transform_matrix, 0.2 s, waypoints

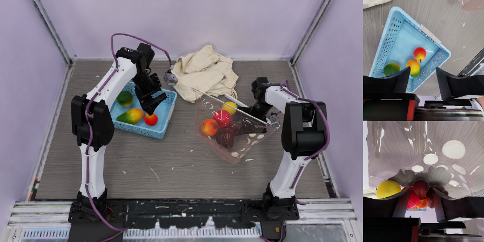R 333 -230 41, -1 18 -98, -100 -4 0, 65. L 382 136 138, 0 -32 -95, -93 -34 12, 77. Camera -181 16 943, 52 -1 -86, -1 -100 0
right matrix: 0.038 -0.999 -0.007 0.333 -0.984 -0.038 0.175 -0.230 -0.175 0.000 -0.985 0.041; gripper: 0.065
left matrix: 0.364 -0.931 0.000 0.382 -0.882 -0.345 -0.321 0.136 0.299 0.117 -0.947 0.138; gripper: 0.077

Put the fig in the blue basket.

right matrix: 0.046 -0.999 -0.001 0.336 -0.983 -0.045 0.175 -0.225 -0.175 -0.007 -0.985 0.036
left matrix: 0.361 -0.932 0.021 0.385 -0.878 -0.347 -0.329 0.132 0.314 0.100 -0.944 0.146
